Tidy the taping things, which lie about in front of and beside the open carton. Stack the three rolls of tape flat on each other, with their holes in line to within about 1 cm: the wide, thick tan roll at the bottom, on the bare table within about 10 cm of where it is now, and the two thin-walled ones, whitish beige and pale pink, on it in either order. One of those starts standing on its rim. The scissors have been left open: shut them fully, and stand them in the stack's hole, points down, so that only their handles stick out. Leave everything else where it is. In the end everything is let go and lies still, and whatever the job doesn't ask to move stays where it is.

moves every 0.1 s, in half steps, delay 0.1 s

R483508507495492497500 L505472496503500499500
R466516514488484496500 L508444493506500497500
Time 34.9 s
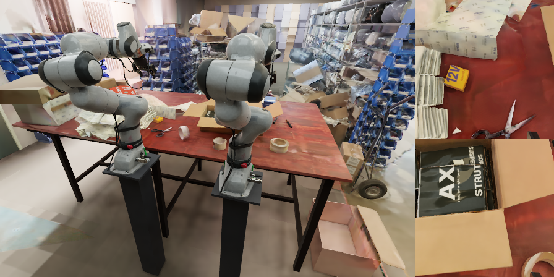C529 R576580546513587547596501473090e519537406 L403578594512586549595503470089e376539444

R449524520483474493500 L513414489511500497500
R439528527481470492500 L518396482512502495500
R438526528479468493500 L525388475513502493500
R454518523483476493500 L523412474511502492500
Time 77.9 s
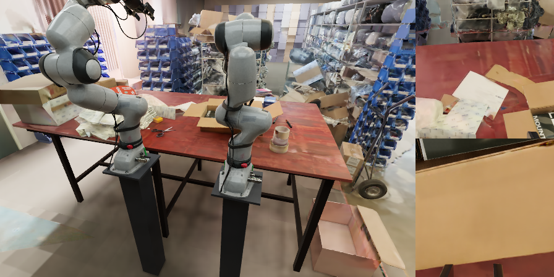C529 R554625564493599489593502463035e533510465 L415496583525561575595500468089e375536446

R435502511503512495500
R433502512501510494500
R427500514503512495500
R418500518503512495500
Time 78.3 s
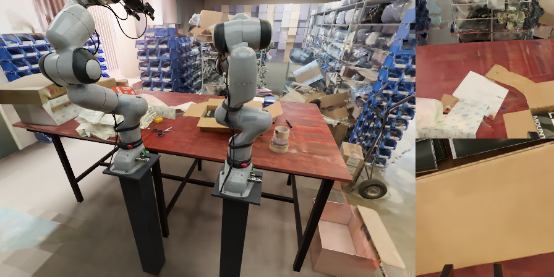C529 R541625567494599490591502459035e532510465 L415496583525561575595500468089e375536446

R433500517503510495500
R430500517501510494500
R426500520503512495500
R415502525502514496500
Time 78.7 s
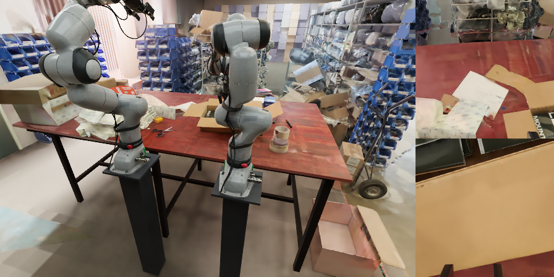C529 R530625570495600492590501456035e530510464 L415496583525561575595500468089e375536446

R430504522502512496500
R427506523499512497500
R422510524499512497500
R412512531499512497500
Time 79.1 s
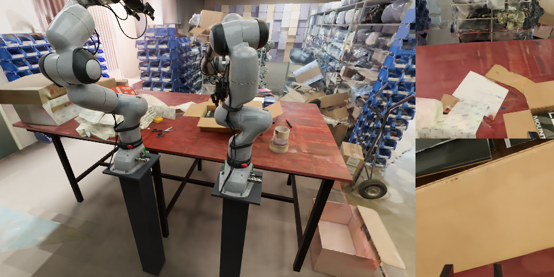C529 R520624571497600495588500453035e529510464 L415496583525561575595500468089e375536446

R427512527499510497500
R425514526499510497500
R424514528500512496500
R418514532501512494500
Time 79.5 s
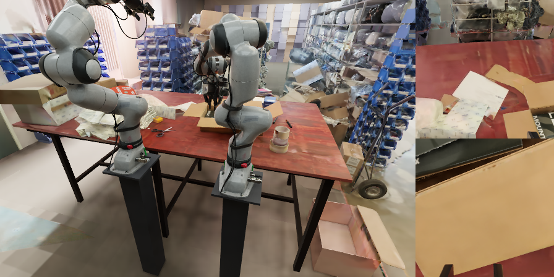C529 R506624574496600496586501448035e529510468 L415496583525561575595500468089e375536446

R434514526501510494500
R431516527502508492500
R431518529502510492500
R420520532503512490500
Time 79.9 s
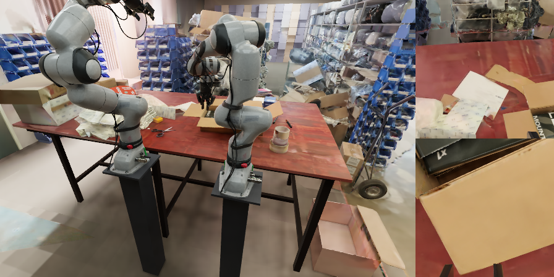C529 R494625576497600497583501444035e529511473 L415496583525561575595500468089e375536446

R433518528502510492500
R429520528501510494500
R425520531501510494500
R415522532504512493500
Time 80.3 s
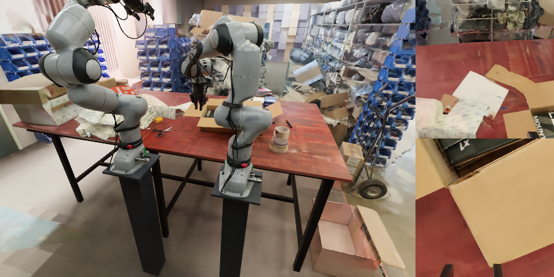C529 R483626578499600499580500441035e529512479 L415496583525561575595500468089e375536446

R428520530503510495500
R424524528503510495505
R423524530503510495505
R413526533504512493500
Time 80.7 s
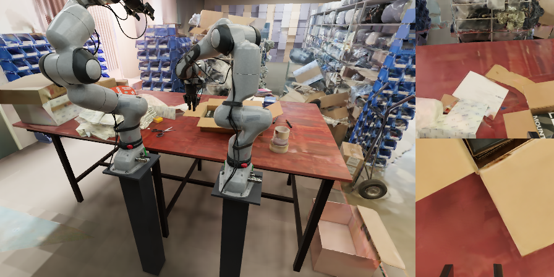C529 R472628581501600500578499437038e529514487 L415496583525561575595500468089e375536446

R426522529503510495500
R424526528503512495500
R424528528503512495500e492540584
R419530530504514493500e484546586
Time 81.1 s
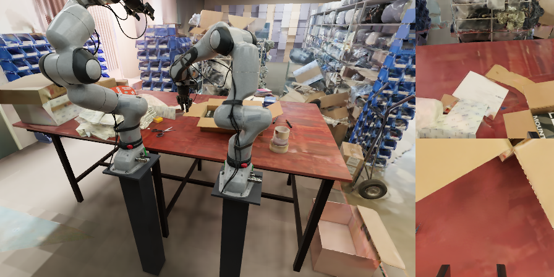C529 R459631583502600502575500434040e528517495 L415496583525561575595500468089e375536446

R432526526503512495500
R428528525503512495505
R425528526504514493505
R417530529505516491500
